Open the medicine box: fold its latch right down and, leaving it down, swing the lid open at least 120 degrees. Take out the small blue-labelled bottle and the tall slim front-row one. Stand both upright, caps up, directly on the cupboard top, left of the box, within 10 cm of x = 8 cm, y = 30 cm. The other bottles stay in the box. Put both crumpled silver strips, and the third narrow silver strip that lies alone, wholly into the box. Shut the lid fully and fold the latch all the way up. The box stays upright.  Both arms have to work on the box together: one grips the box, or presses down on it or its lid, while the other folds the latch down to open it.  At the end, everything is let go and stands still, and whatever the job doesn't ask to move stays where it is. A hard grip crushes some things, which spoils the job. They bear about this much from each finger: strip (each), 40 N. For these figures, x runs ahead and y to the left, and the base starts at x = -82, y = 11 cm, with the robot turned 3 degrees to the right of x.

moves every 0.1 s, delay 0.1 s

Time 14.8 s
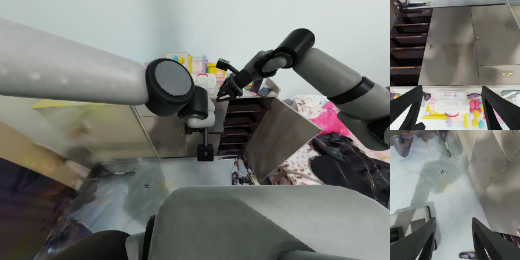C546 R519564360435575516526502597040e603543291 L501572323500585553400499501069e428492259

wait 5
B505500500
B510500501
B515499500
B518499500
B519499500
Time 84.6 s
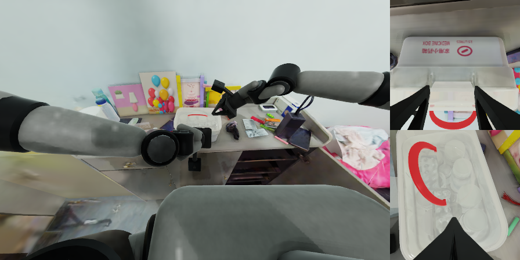C546 R521578347433571522527496596000e612522276 L502586324504569572400499506052e429503261

R511521494494502497500 L500495503
R511520494494502497500 L500495503
R511521494494502497500 L500496502
R511521494494502497500 L500496502
R511521494494502497500 L500497501
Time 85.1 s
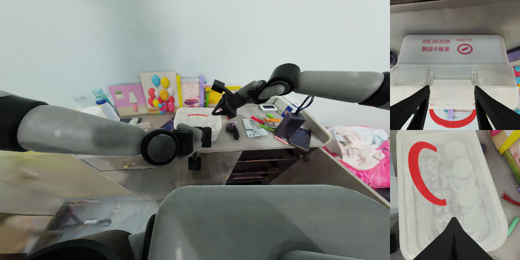C546 R521578347433571522527496596000e612522276 L502585324504568573400499506052e429503260

R511521494494502497500 L500498501
R511521494494502497500 L500498501
R511521494494502497500
R511521494494502497500
R511520494494502497500
R511521494494502497500
R511521494494502497500
R511521494494502497500 L500500499500500500518
R511521494493502497500 L500500499500500500518
R511521494494502497500 L501502497499500501512
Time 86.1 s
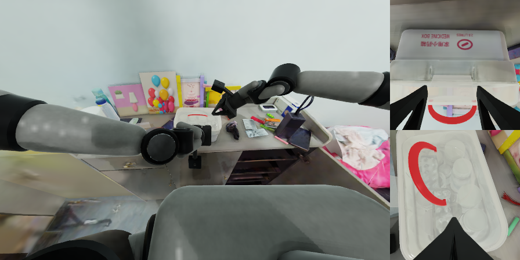C546 R521578347433571521527496596000e612522276 L502584326504567574400500505062e429503260

R511521494494502497500 L501503497
R511521494494502497500 L500503497
R511521494494502497500 L500501498
R511520494494502497500 L500501498
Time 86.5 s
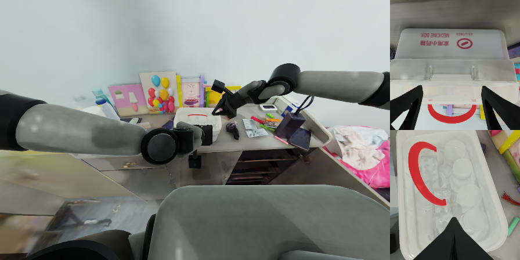C546 R521578347433571521527496596000e612522276 L502584326503567574400499505069e429503260

R511521494494502497500 L500503487502500500500
R511521494494502497500 L499505476504500500500
R511521494494502497500 L500514476501501500495
R511521494494502497500 L501515488501501500495
R511521494494502497500 L501511495501500500462
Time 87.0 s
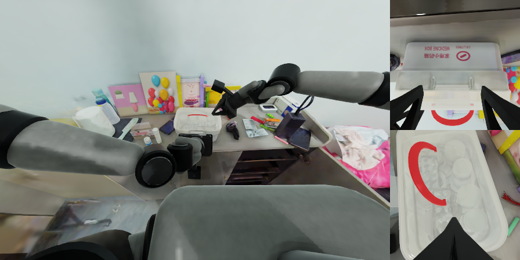C546 R521578347433571521527496596000e612522276 L502588319504564576400499506066e429503260

R511521494494502497500 L499508496499500500466
R511521494494502497500 L500500500500500500480
R511521494494502497500
R511521494494502497500
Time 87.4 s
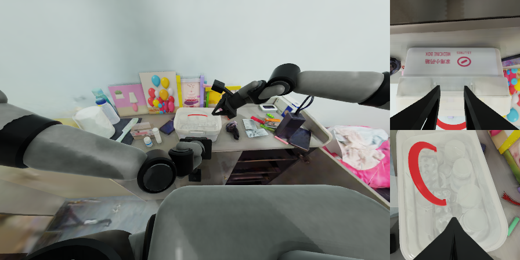C546 R521578347433571521527496596000e612522276 L502590318504565576400499506028e430505263

R511521494494502497500
R511521494494502497500
R511521494494502497500
R511520494494502497500 L500493510500500500496
R511521494494502497500 L501487520
R511521494494502497500 L502482524
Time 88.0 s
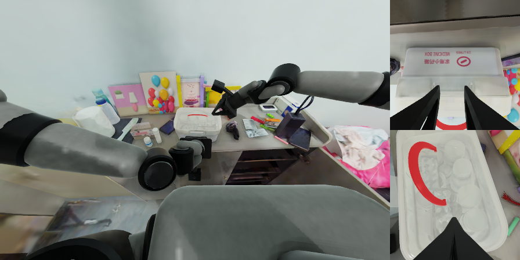C546 R521578347433571521527496596000e612522276 L502589320503565576400498506027e430504263

R511520494494502497500 L501483521
R511521494494502497500 L501489516
R511521494494502497500 L501493512
R511521494494502497500 L501497508
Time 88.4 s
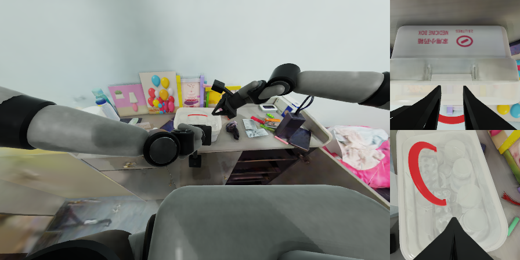C546 R521578347433571521527496596000e612522276 L502584328503564577400498505025e430503262

R511521494494502497500 L503497506
R511521494494502497500 L503498507
R511521494494502497500 L503499506
R511521494494502497500 L503499505
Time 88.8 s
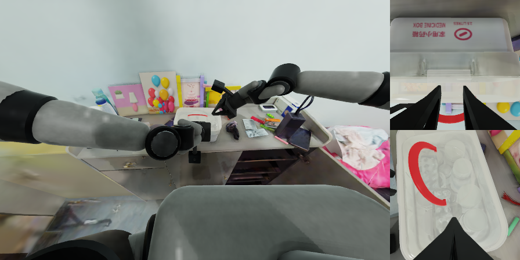C546 R521578347433571522527496596000e612522276 L502583331502564577400498505025e431503263

R511521493493502497500 L503499504e505494502
R511521493493502497500 L502499503e505494502
R510521492493502498500 L502500501
R509521491493502498500 L502499501
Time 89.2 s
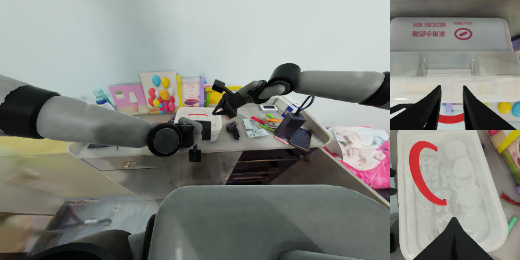C546 R521578347433571522527495596000e612522276 L502583332503564577400498505025e432501263

R509521491493501498500
R509521491493501498500
R509521491493502498500
R509521491493502498500
R506515493493501498500 L501494493496501499508
R504510496493501498500 L500489485493501499508
R503504498493501497500 L501484481493500499513
R502498500495502498500 L502481482494500499509
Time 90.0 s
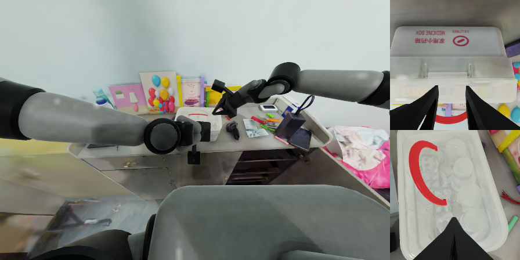C546 R521578347434572521527497596000e612522276 L502582328502570572400498505033e431500259

R503483500496501499500 L501485483493500500511e503485475
R504468501 L500486485494500500508e505485476
R509463503500500500519 L502487489497501499508
R515467505502501500519 L501492491497500499500
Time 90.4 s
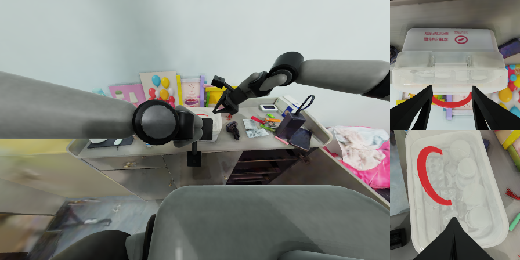C546 R522573346435574517527502596003e611519276 L502577322502575566400498505046e431495251

R518479502500501500527 L502495494
R516482500499501500516 L503496498e508490494
R512483501500501500515 L502498499e510489495
R509486502500500500508 L502498500
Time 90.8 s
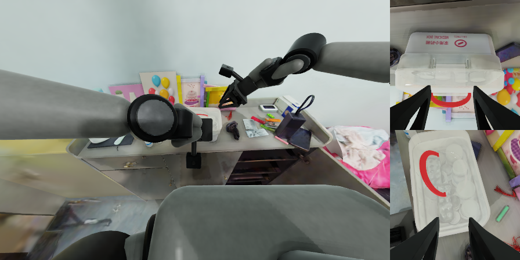C546 R528566347436574518528501596034e613515272 L501576319502577564400498505049e432494248

R505491501 L503498500
R502494501 L502499499
R502494502
R502494503
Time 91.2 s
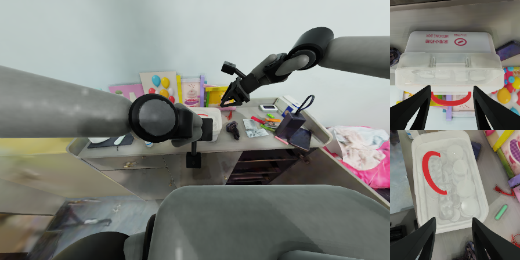C546 R529564346436575517528502596040e613514271 L502576320502577564400498505049e433493247

R502495503
R502495502
R501496501
R501497501
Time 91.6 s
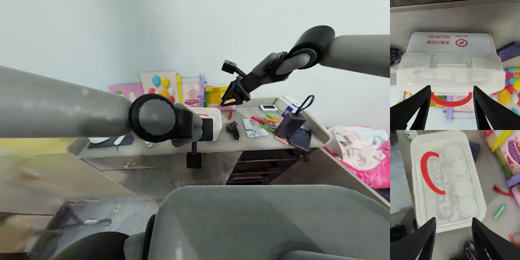C546 R529563347436575518528501596040e613514271 L502576319503577564400499505049e433493247

R501498501
hold
hold
hold
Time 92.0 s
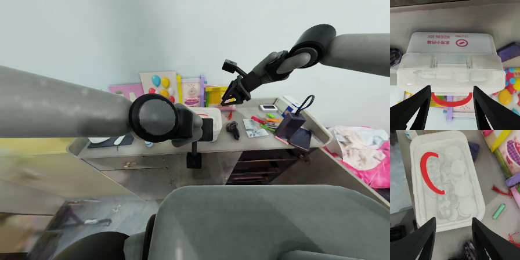C546 R529563347436574518528501596040e613513270 L502576319503577564400499505049e433493247

hold
hold
hold
hold
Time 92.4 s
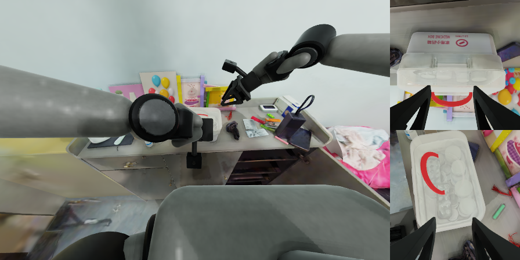C546 R529563347436574518528501596040e613513270 L502576319503577564400499505049e433493247

hold
hold
hold
hold
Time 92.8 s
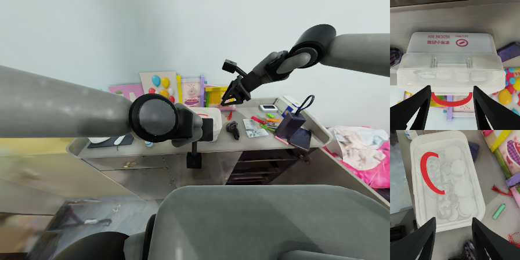C546 R529563347436574518528501596040e613513270 L502576319503577564400499505049e433493247

hold
hold
hold
hold
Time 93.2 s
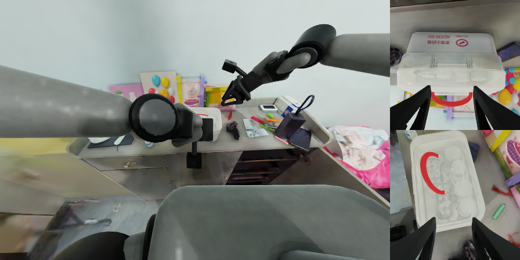C546 R529563347436574518528501596040e613513270 L502576319503577564400499505049e433493247

done
